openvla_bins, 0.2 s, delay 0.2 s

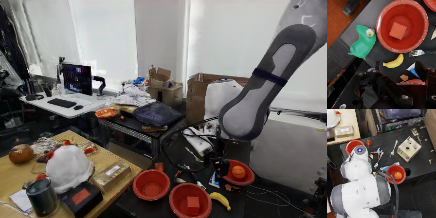R 179 239 592, 0 95 32, -28 -31 91, 70. Camera 653, 0 -92 -38

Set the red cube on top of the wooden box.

122 144 134 130 137 132 204
